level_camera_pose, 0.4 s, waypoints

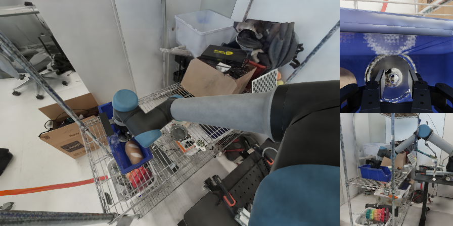R -231 532 328, -34 92 18, -48 -34 81, 32. Camera 597, 2 76 65, 100 -2 0
R442633332466592518452466581032

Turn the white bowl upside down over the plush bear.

R442619332465592517452467581032
